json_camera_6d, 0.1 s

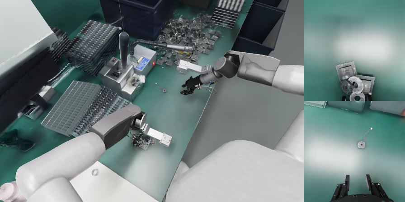R 164 -62 922, -48 28 83, 29 -84 46, 34. L -62 188 883, 1 48 88, -38 82 -44, 44. Camera 879, 0 -48 -88
{"right": {"position": [0.164, -0.062, 0.922], "rotation": [-0.828, -0.458, -0.325, 0.287, -0.842, 0.456], "gripper": 0.034}, "left": {"position": [-0.062, 0.188, 0.883], "rotation": [0.926, 0.329, -0.186, -0.378, 0.815, -0.438], "gripper": 0.044}}

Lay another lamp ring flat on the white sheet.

{"right": {"position": [0.164, -0.061, 0.922], "rotation": [-0.828, -0.457, -0.325, 0.286, -0.842, 0.457], "gripper": 0.035}, "left": {"position": [-0.064, 0.190, 0.884], "rotation": [0.928, 0.324, -0.183, -0.372, 0.817, -0.440], "gripper": 0.024}}
